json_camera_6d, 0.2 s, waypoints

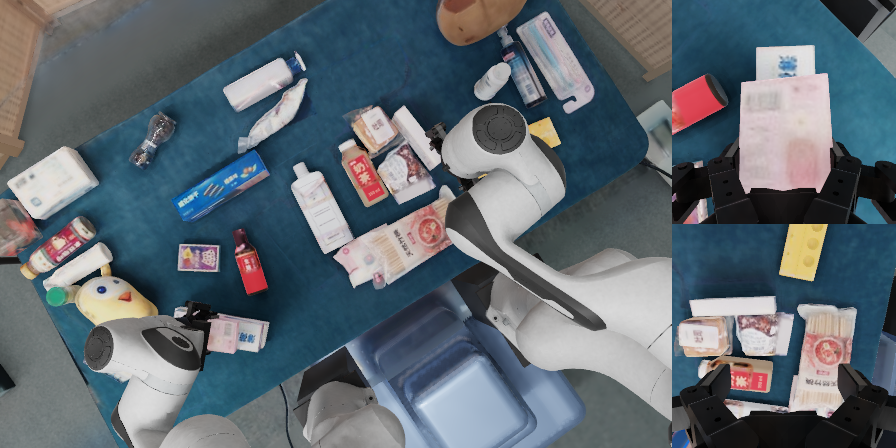R 212 -109 1097, -1 5 100, 58 81 -4, 85. L -266 229 1233, 34 10 94, -17 99 -5, 60. Camera 1367, 0 -5 -100
{"right": {"position": [0.212, -0.109, 1.097], "rotation": [0.812, -0.583, 0.033, 0.584, 0.811, -0.037], "gripper": 0.085}, "left": {"position": [-0.266, 0.229, 1.233], "rotation": [0.928, 0.140, -0.347, -0.165, 0.985, -0.046], "gripper": 0.060}}

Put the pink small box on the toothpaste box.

{"right": {"position": [0.212, -0.108, 1.097], "rotation": [0.812, -0.583, 0.033, 0.584, 0.811, -0.038], "gripper": 0.085}, "left": {"position": [-0.266, 0.229, 1.232], "rotation": [0.927, 0.141, -0.347, -0.167, 0.985, -0.045], "gripper": 0.085}}
